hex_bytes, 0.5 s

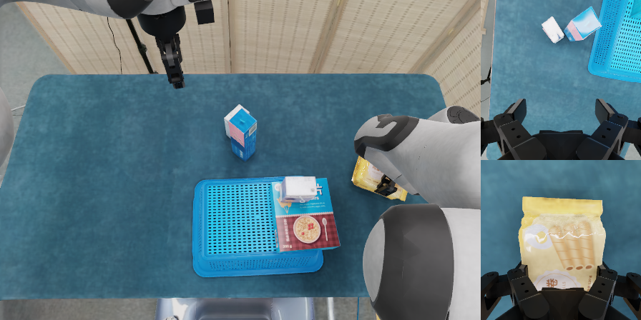R 402 784 268, -1 100 1, -42 0 -91, 69. L -126 455 387, -1 100 0, 21 0 -98, 85. Camera 830, 0 92 38, 100 0 0

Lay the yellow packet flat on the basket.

4B08143057FE80959CAA1800800800800800800009
